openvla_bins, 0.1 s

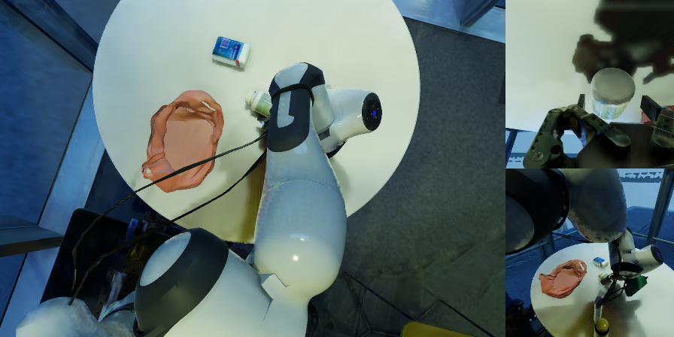R 40 -163 918, -53 -17 83, -48 87 -13, 85. Camera 921, 0 -14 -99

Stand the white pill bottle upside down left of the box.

128 128 128 130 126 129 245
